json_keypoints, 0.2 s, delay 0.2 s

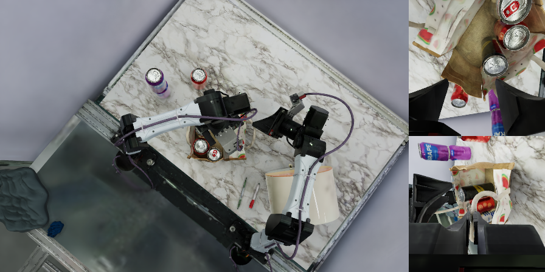R 364 -20 209, -3 86 -50, 29 -47 -83, 8. L 276 102 208, -8 -24 -97, -96 30 0, 80. Camera 155 47 1204, 6 5 -100, 62 -78 0
{"right": {"points": [367.7, -123.7, 269.1, 360.2, -13.3, 220.5, 368.2, -26.7, 197.1]}, "left": {"points": [285.1, 130.6, 323.8, 228.2, 117.0, 207.7, 323.8, 87.4, 207.4]}}

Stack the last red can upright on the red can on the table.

{"right": {"points": [367.6, -123.7, 269.1, 361.4, -15.3, 217.1, 367.1, -24.8, 200.5]}, "left": {"points": [254.1, 101.6, 312.4, 191.6, 91.7, 198.8, 279.4, 43.9, 198.7]}}
